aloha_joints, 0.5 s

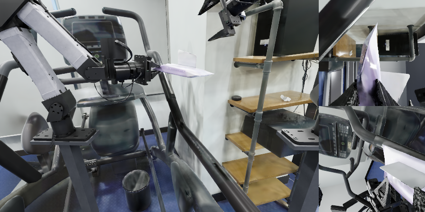R joints 67 62 67 -30 17 96, 182 -95 410, 61 68 -41, -25 -33 -91, 94. L joints -73 74 21 48 -34 -88, 190 84 275, 76 -64 -7, 1 -9 100, 18. Camera -415 -5 345, 93 15 -35, 13 -99 -7
[-1.281, 1.286, 0.365, 0.844, -0.590, -1.544, 0.19, 1.167, 1.088, 1.174, -0.523, 0.298, 1.675, 1.00]

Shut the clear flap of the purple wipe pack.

[-1.282, 1.271, 0.382, 0.922, -0.593, -1.539, 0.00, 1.171, 1.094, 1.173, -0.495, 0.323, 1.694, 1.00]
